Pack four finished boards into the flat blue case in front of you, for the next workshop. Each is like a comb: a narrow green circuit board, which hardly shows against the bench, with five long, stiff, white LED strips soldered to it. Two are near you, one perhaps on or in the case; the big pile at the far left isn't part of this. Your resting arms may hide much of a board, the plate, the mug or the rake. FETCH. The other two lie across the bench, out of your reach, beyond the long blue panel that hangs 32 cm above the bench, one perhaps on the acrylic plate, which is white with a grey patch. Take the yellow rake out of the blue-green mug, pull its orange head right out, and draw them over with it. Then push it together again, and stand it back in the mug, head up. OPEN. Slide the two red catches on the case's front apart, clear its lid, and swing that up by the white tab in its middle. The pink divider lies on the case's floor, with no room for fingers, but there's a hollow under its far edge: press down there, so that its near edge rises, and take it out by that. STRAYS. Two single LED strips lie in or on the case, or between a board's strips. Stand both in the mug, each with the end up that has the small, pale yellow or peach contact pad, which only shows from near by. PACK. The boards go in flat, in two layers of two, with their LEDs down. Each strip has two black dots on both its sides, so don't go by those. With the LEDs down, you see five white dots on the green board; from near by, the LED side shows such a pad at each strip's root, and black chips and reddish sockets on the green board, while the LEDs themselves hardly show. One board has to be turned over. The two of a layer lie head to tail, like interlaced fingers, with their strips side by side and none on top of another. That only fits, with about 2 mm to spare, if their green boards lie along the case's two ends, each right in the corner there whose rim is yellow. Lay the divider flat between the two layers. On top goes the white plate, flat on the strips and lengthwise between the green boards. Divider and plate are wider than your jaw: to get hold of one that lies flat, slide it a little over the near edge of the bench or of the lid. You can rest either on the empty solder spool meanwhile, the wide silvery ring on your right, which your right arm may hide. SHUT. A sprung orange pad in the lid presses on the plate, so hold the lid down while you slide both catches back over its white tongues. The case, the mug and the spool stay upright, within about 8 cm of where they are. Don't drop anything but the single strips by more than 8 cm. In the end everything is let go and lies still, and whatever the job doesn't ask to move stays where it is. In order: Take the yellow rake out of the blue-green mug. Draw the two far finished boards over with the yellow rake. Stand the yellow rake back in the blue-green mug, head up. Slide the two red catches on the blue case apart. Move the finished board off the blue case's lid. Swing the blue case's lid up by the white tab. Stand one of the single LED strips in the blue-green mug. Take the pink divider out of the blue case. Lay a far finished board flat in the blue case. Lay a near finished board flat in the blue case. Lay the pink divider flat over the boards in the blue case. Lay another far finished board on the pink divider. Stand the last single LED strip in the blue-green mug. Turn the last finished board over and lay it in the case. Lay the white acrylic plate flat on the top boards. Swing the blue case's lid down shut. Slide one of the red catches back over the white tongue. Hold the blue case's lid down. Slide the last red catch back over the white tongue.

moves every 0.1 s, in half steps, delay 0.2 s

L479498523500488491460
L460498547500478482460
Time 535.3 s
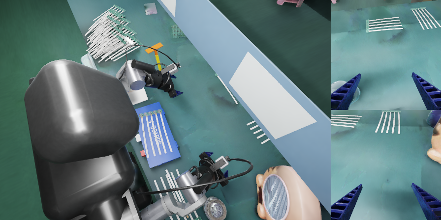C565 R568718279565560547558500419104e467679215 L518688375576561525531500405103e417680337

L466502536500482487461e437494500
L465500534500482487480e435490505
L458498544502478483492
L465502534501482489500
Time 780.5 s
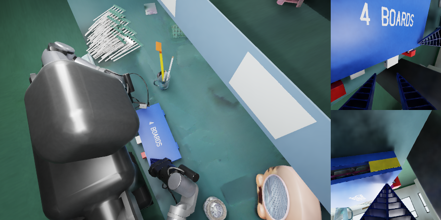C565 R478732284450576541418473450000e493665192 L455726325528573438529432433042e383639378

R500508496 L488490541
R500508496 L484486554
R500508496 L483488570e489482499
R500508496 L489492544e491494495
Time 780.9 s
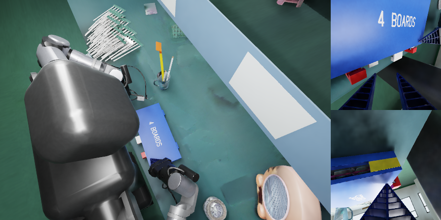C565 R478732284450576541418473450000e493665192 L451723335528573438528432433042e382633380

R500508496 L494512530
R500508496 L492528529
R500508496 L499532511
R500508496 L507528486
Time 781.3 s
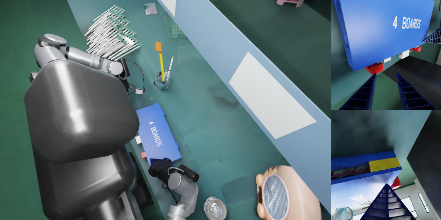C565 R478732284450576541418473450000e493665192 L449724345528574438529432432042e381632379

R500508496 L513512466
R500508496 L515502463
R500508496 L513496471
R500508496 L511494474
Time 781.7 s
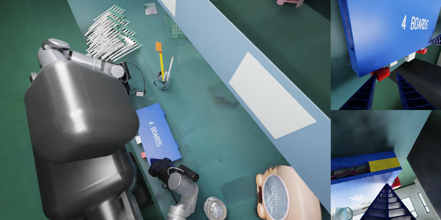C565 R478732284450576541418473450000e493665192 L449729343528574439530433432042e382637378

R500508496 L511494474
R500508496 L512494472
R500508496 L510494476
R500508496 L507494481
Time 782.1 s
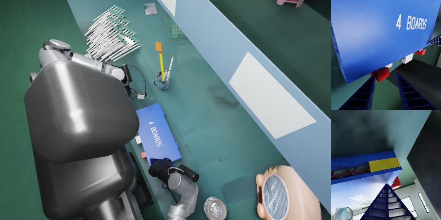C565 R478732284450576541418473450000e493665192 L451729339527574439530433432042e382638378

R500508496 L506494483
R500508496 L507494481
R500508496 L508494479
R500508496 L508494479
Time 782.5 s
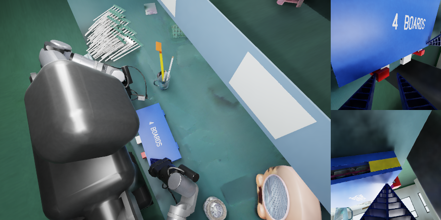C565 R478732284450576541418473450000e493665192 L452729337528574439530433432043e382638378

R500508496 L505494485
R500508496 L505494489
R500508496 L505494491
R500508496 L505494491
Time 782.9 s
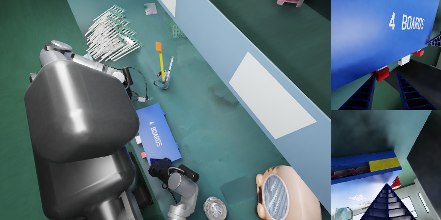C565 R478732284450576541418473450000e493665192 L452729335528574439530433432043e382639378

R500508496 L504496493
R500508496 L504494493
R500508496 L503496495
R500508496 L503496495
R500508496 L502498496
R500508496
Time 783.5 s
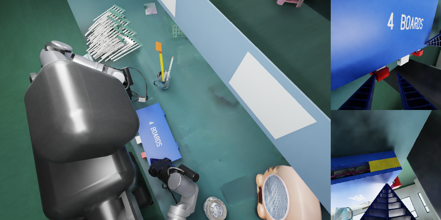C565 R478732284450576541418473450000e493665192 L453729334528574438529432432044e382639378

R500508496
R500508496
R500508496
R500508496
R501494494 L497484505
R502478492 L495470511
R514460473 L499458538493500496500
R522448457 L501456561489500495500
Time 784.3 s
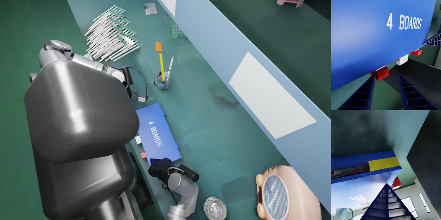C565 R478731283450576541418472451000e494664191 L453726334528573437529431433044e382638378

R529448447 L502456580489498495500
R527448447 L503456578488498494500
R516470468 L501480555
R505492491 L498502526
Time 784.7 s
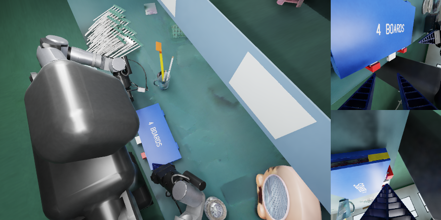C565 R482721275450576541418472451000e496658184 L454714343531563429524422442044e382634380

L495506509
L495508509
L495508511
L493508510
L495504506
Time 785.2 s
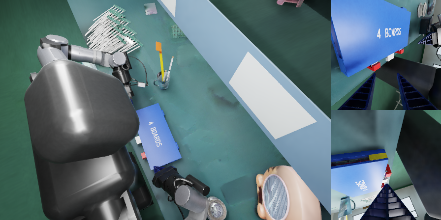C565 R484718272450577540418472451000e496655181 L455712347533562428524421443044e383634380

L498502504
L499502502
hold
hold
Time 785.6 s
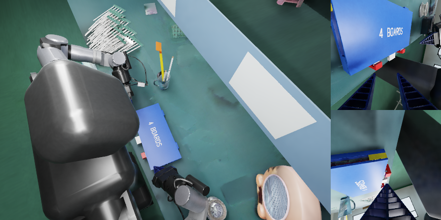C565 R484718272450577540418472451000e496655181 L454713348532563429524422442044e383633381

R500500500500500500540
R500500500500500500540
R500500500500500500529
R500500500500500500510
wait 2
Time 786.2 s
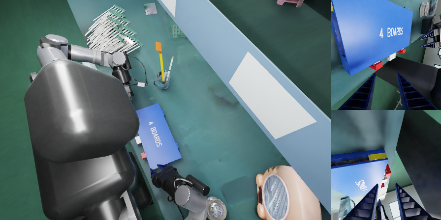C565 R484718272450577540418472451038e496655181 L454713348532563429524422442044e383633381

hold
hold
hold
hold
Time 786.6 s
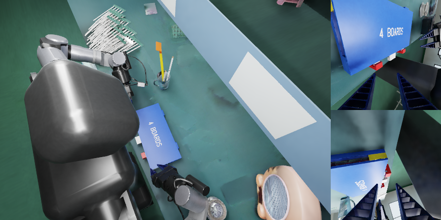C565 R484718272450577540418472451038e496655181 L454713348532563429524422442044e383633381

hold
hold
hold
hold
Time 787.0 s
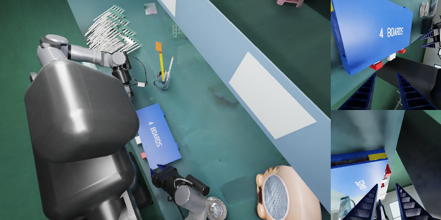C565 R484718272450577540418472451038e496655181 L454713348532563429524422442044e383633381

hold
hold
hold
hold
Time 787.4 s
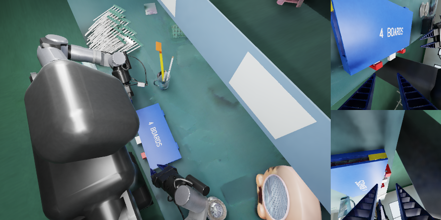C565 R484718272450577540418472451038e496655181 L454713348532563429524422442044e383633381

done
